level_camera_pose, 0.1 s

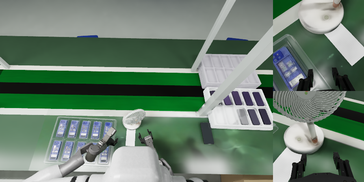R 69 1112 286, -30 34 89, 93 -13 36, 57. L -145 1133 256, 37 77 52, 81 0 -59, 40. Camera 1214, 1 87 49, 100 -1 0
R517778321470534589593487536057 L464783314537577552581500441040

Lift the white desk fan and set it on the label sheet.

done
